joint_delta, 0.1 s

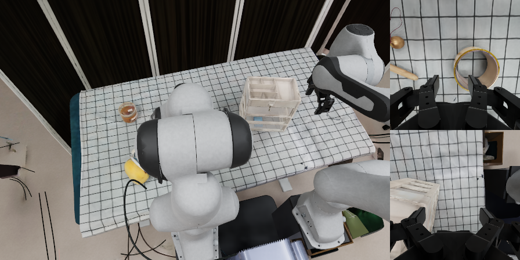R joints -1 -41 -1 -154 0 112 45, 324 -259 304, -2 1 -100, -100 3 2, 85. L joints -1 -8 -4 -162 -1 155 38, 370 221 103, 1 0 -100, -100 -5 -1, 45. Camera -188 284 1106, 50 -9 -86, -17 -99 0

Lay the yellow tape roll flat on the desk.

L498517495499497514487501
